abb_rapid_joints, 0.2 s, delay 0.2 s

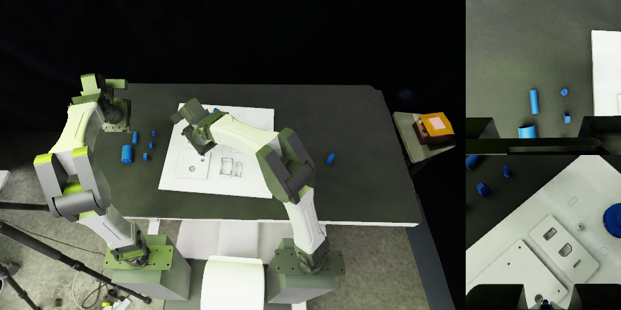R joints 45 117 91 -33 2 1, 338 84 64, 38 34 -86, 69 -72 2, 9. L joints 15 93 74 -39 8 12, 371 336 128, 55 1 -83, 1 -100 0, 28. Camera -172 -42 878, 52 3 -85, 3 -100 -1
T_ROB_R: MoveAbsJ [45.0,117.3,91.5,-33.3,1.7,0.7], vmax, fine, tool0;
T_ROB_R: g_MoveTo 9.5;
T_ROB_L: MoveAbsJ [15.1,92.9,74.4,-38.7,7.9,12.4], vmax, fine, tool0;
T_ROB_L: g_MoveTo 28.5;

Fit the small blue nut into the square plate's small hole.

T_ROB_R: MoveAbsJ [45.5,117.6,89.6,-31.8,0.3,0.2], vmax, fine, tool0;
T_ROB_R: g_MoveTo 0.0;
T_ROB_L: g_MoveTo 28.0;
